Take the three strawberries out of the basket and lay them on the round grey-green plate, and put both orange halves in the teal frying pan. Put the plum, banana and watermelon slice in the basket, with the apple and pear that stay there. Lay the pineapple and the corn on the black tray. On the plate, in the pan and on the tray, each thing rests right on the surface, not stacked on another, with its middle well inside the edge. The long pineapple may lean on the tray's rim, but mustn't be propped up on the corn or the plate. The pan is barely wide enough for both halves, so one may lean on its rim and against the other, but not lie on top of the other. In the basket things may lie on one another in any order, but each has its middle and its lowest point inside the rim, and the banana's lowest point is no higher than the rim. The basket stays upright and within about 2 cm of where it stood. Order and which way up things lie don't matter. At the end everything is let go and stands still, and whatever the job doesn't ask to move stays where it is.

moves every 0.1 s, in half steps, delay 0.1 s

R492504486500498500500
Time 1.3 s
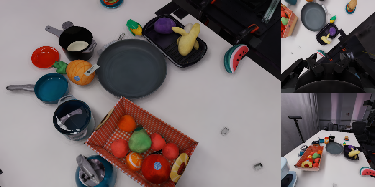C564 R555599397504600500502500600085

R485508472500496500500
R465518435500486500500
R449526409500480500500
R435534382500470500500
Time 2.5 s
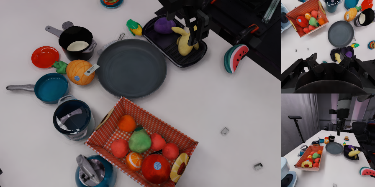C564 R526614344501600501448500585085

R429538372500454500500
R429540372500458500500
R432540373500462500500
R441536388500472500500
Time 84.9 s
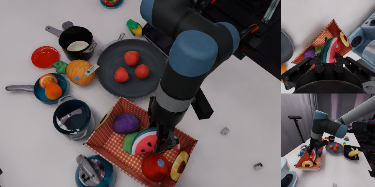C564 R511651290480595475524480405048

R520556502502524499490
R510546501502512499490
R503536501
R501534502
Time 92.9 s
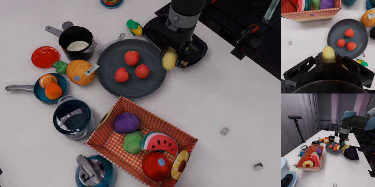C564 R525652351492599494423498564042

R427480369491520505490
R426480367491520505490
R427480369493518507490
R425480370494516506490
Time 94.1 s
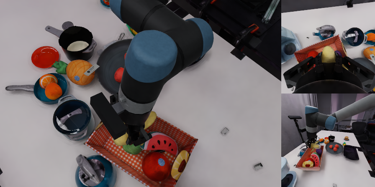C564 R491645292480597487444500583042

hold
hold
R500504500
R500504500
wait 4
R490498492
R483498484
R476516480
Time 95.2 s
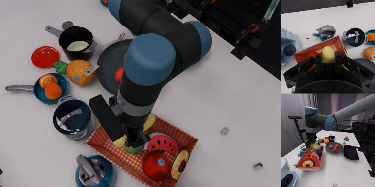C564 R490646291480597487444500583042

R480538482
R487548489
R493542497
R498536501
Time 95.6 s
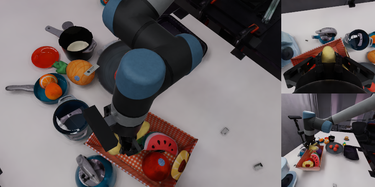C564 R487652288480597487444500583042

R498534501
R499532503
R499528503
R502518503500500500517
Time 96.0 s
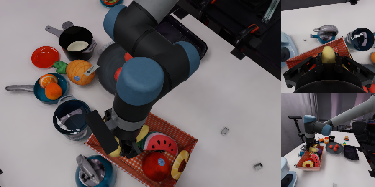C564 R487657288479597486444500583042

R501508502500500500517
R500504504500500500517
R499500503500500500512
hold
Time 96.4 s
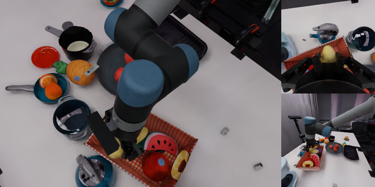C564 R487659288479597486444500583058

hold
hold
R500484500
R500468500
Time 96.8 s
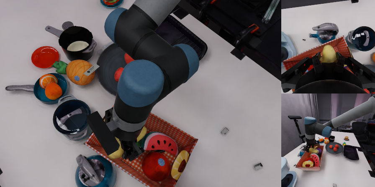C564 R487659288479597486444500583058

R500430504501506497500
R499400510501512497500
R499396533500524496508
R501414556498530497508
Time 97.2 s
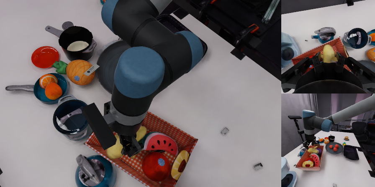C564 R487648289481597488448500586059

R504452596499536494507
R507478620499538494500
R509506642499542491500
R510514644498544492500
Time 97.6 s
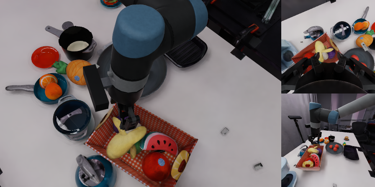C564 R488640307482598492469502595066

R509520645499546491500
R509520645499548491500
R510520644499548491500
R510522644498548492500
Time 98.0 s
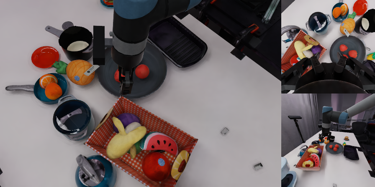C564 R490644333487599496497503600066

R510522644498548492500
R510522644499548491500
R510520644499546491500
R510520644499546491500
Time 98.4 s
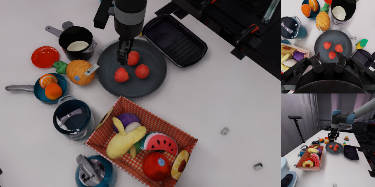C564 R492649359492600499527503596066

R510522644498542492500
R512522643498542492500
R511522641499536494500
R511522641499534494500
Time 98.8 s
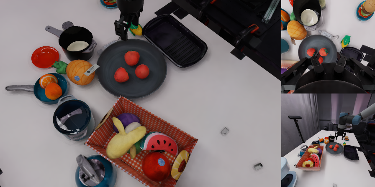C564 R494654385497600500552501586066

R508520624500526496500
R506516606500520496500
R505508570499512498500
R504506549500508500500
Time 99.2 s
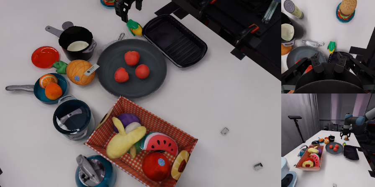C564 R496657407501600500565499576066

R501502521
R499500510
hold
hold
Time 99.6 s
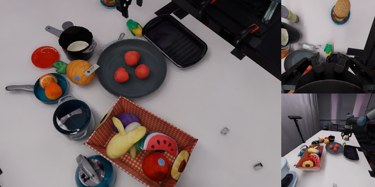C564 R496658411500600500567499575066

R502510499500502500500
R503522498500506500500
R507550496500514500500
R509568495498520501500
R509578495500514500500
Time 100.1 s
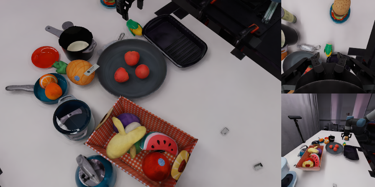C564 R497663411500600500571500571066

R507576496499506498500
R504562500
R504550500
R502536499
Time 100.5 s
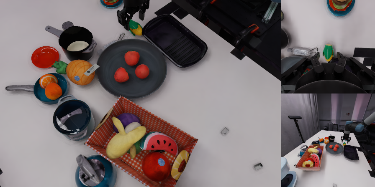C564 R497675411500600500574500568066

R502532499
R502520499
R504512500
R503502498500500500460
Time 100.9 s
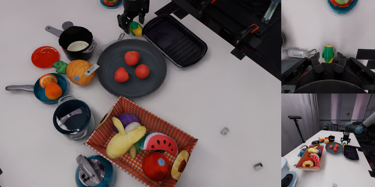C564 R497679411500600500574500568066

R502496499500500500460
R502496499500500500460
R502498499500500500460
R500500500500500500460
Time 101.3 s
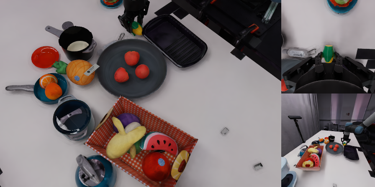C564 R498679411500600500574500568045

R500500500500500500460
R500500500500500500460
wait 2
R500482500
R500466500
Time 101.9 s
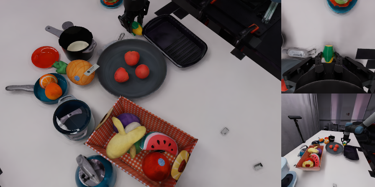C564 R498679411500600500574500568045

R506430494500492500490
R511410491500484500490
R545410470500470500490
R572432454500462500490
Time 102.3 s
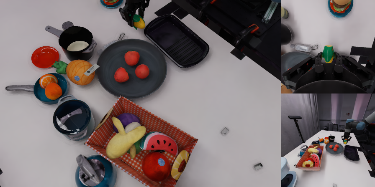C564 R500667410501600500569500572045

R608464432500456500490
R622484423500454500490
R632500417500454500490
R632502417500452500490
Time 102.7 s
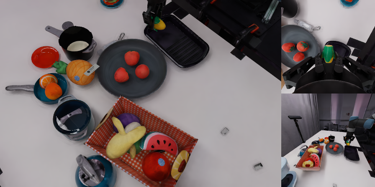C564 R519661398501600500548500588045

R626512423500456500490
R621522426500458500490
R587544447500468500490
R560556464500472500490
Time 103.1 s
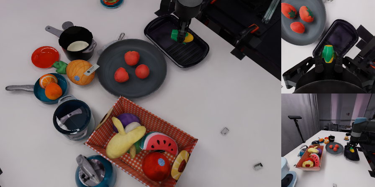C564 R541663384501600500522500598045

R524558485500484500490
R513550494500492500490
R503540501
R503536501
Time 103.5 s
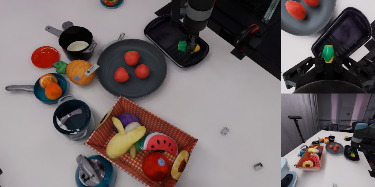C564 R546672381500600500513500599045

R501522502500500500514
R503510501500500500514
R503502501500500500514
R503502501500500500509
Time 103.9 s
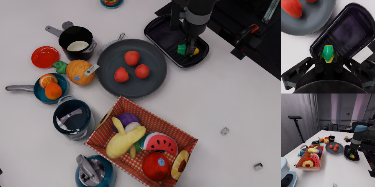C564 R546676381500600500513500599054

hold
hold
hold
hold
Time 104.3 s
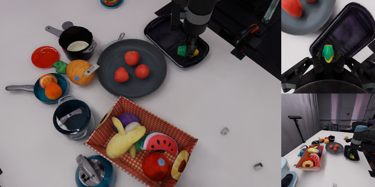C564 R546676381500600500513500599058

hold
R500484500
R500466500
R486444497500506500527
R473434493500510500527
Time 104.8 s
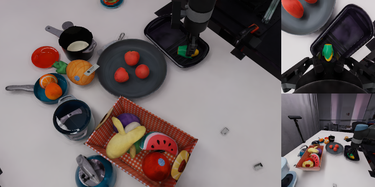C564 R547673381500600500513500599059

R424436483500516500526
R388442474500520500514
R355458466500522500500
R353466466501520502500
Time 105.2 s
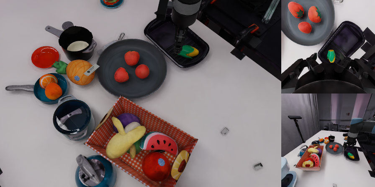C564 R533662378501600500523500597085

R347478464501520502500
R348482466500522500500
R348484466498526501500
R348484466498526501500
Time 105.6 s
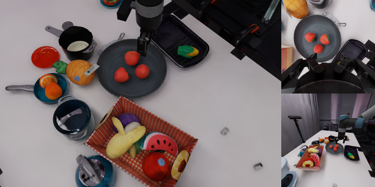C564 R506658371501600500535499594085

R348484466500526500500
R348484466500524500500
R348484466500524500500
R348484466500522500500
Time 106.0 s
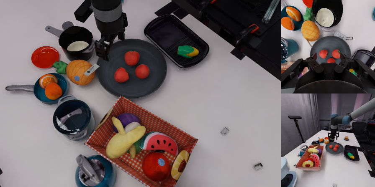C564 R478655365501600500550500587085

R365486470500516500500
R381488474500512500500
R420492483500508500500
R444494489500506500500
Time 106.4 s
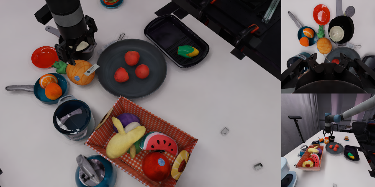C564 R455653359501600500558500582085

R476498496
R487498498
hold
hold
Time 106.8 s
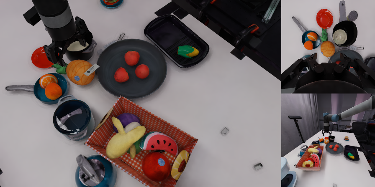C564 R450652358501600500559500581085

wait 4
R503518498500496500500
R504536495500492500500
R507566493500490500500
R506584491500490500500
R507584493500494500500
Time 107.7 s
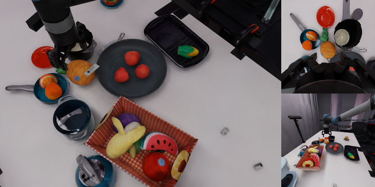C564 R450660358500600500556500583085

R505570497
R505550497
R505540497
R505524497
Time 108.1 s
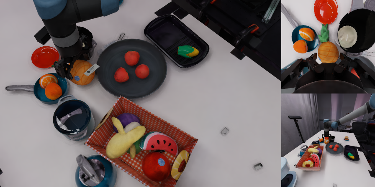C564 R451671357500600500555500584085

R504516500
R504502500500498500460
R504494500500498500460
R504494500500498500460
